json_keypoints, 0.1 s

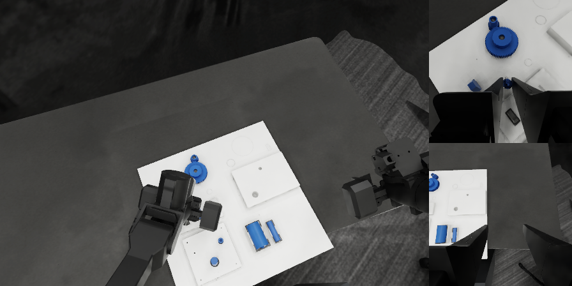R 248 -383 208, 54 0 -84, 0 -100 0, 50. L 383 -32 41, 43 -32 -84, -59 -81 0, 10. Camera 169 -34 789, 40 -14 -90, -36 -93 -1
{"right": {"points": [183.8, -382.7, 308.7, 248.6, -347.8, 207.6, 248.3, -418.0, 207.6]}, "left": {"points": [331.0, 6.4, 142.0, 373.7, -44.1, 40.8, 391.4, -20.1, 40.7]}}

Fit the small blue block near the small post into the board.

{"right": {"points": [183.7, -382.8, 308.6, 248.5, -347.7, 207.5, 248.2, -418.3, 207.4]}, "left": {"points": [336.5, 3.3, 144.0, 378.4, -40.5, 40.0, 390.3, -24.4, 39.9]}}
